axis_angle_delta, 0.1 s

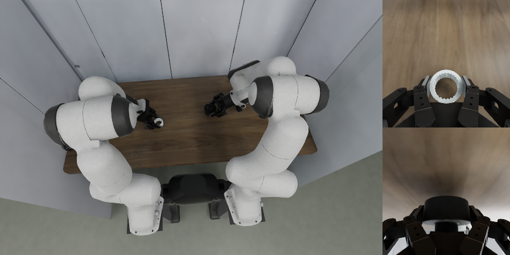R 466 -140 38, 2 76 -65, -100 2 -1, 67. L 408 167 38, 1 -63 -78, -100 0 -1, 47. Camera -174 10 1039, 47 -2 -88, -8 -100 -2

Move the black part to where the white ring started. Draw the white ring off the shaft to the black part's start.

right position: 0.7 -0.9 -0.8; rotation: -0.06 0.53 0.85 1.6; gripper: 2.7
left position: 1.0 0.3 -0.9; rotation: -0.87 0.45 -0.23 1.1; gripper: 0.7
